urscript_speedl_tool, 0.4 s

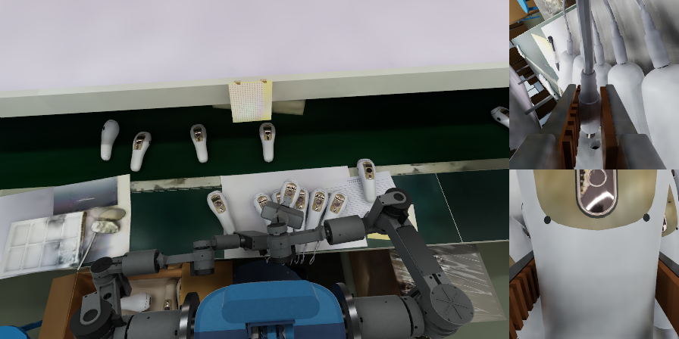R 94 1027 359, 17 85 49, 95 0 -33, 51. L 62 1046 253, 83 52 19, -55 77 33, 9. Camera 1124, -2 89 46, 100 2 0

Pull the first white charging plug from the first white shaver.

speedl(in_tool([-0.011, -0.003, -0.003, 0.00, 0.00, 0.00]), a=5) # right
rq_move(222) # right
speedl(in_tool([0.002, -0.002, 0.000, 0.01, -0.01, 0.01]), a=5) # left
rq_move(255) # left
